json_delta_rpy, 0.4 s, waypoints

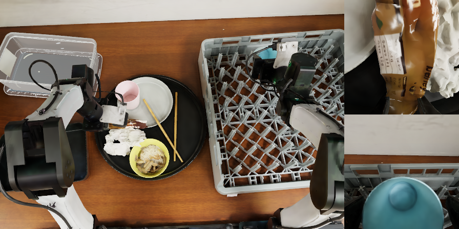R 497 -281 152, 90 3 -43, 4 -100 0, 93. L 348 238 22, -2 -17 -98, -99 11 0, 26. Camera 32 28 894, 36 -1 -93, -4 -100 -1

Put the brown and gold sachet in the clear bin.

{"right": {"position": {"x": -14.5, "y": 10.5, "z": 32.8}, "rotation": {"roll": -0.4, "pitch": 1.4, "yaw": 0.9}}, "left": {"position": {"x": 7.5, "y": 0.0, "z": 43.7}, "rotation": {"roll": 0.1, "pitch": -0.4, "yaw": 0.0}, "grip": 0.24}}
